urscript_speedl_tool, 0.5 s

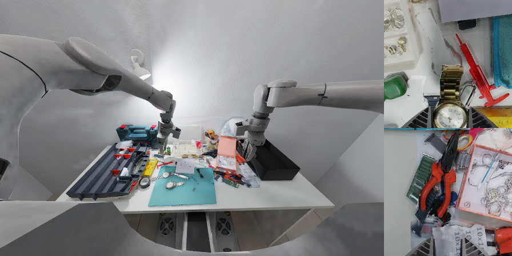R 294 430 426, 0 100 0, 4 0 100, 26. L -196 508 557, -20 98 2, -14 -1 -99, 36. Base. Camera 585, 0 50 86, 100 0 0

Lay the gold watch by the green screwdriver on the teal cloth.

speedl(in_tool([0.000, 0.000, 0.000, 0.00, 0.00, 0.00]), a=5) # right
rq_move(199) # right
speedl(in_tool([0.061, 0.100, -0.015, 0.00, 0.00, -0.11]), a=5) # left
rq_move(194) # left
set_base([0.000, 0.000, 0.000])
